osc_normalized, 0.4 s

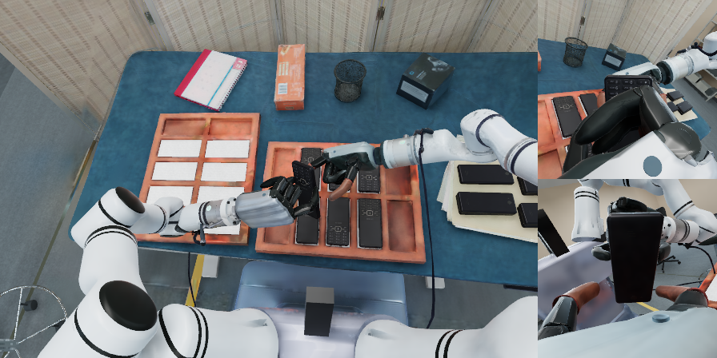R 305 2 211, -78 63 5, 55 71 -44, 66, tips -6 80 134, -13 139 147, -18 83 83, -33 84 73, -48 86 62. L 301 37 244, 67 -66 -34, -51 -74 43, 54, tips 11 86 127, 27 131 147, 33 80 94, 46 78 77, 62 74 66. Camera 3 2 889, 43 15 -89, 9 -99 -12

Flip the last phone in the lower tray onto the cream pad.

[-0.043, 0.043, 0.021, 0.016, 0.007, 0.022, -0.22, 0.000, 0.000, 0.000, 0.000, 0.000, 0.000, 0.000, 0.000, 0.000, 0.000, 0.000, 0.000, 0.000, 0.000, 0.000, 0.017, -0.049, -0.006, 0.011, -0.019, -0.031, 0.34, 0.000, 0.000, 0.000, 0.000, 0.000, 0.000, 0.000, 0.000, 0.000, 0.000, 0.000, 0.000, 0.000, 0.000, 0.000]
